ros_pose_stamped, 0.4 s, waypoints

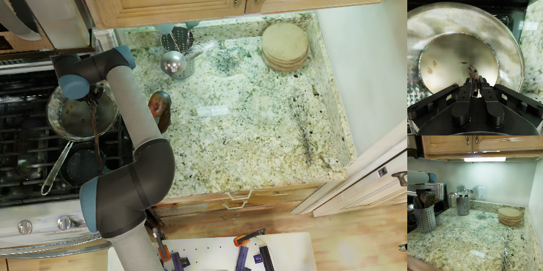R 743 376 86, -13 -7 -99, 3 -100 7, 10. Camera 101 50 1227, 38 -4 -93, -12 -99 0
pose: {position: {x: 0.7428, y: 0.3756, z: 0.0860}, orientation: {x: 0.997, y: 0.013, z: -0.066, w: 0.034}}
gripper: {position: 0.0104}

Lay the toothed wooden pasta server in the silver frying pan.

pose: {position: {x: 0.7429, y: 0.3756, z: 0.0835}, orientation: {x: 0.997, y: 0.014, z: -0.068, w: 0.035}}
gripper: {position: 0.0000}
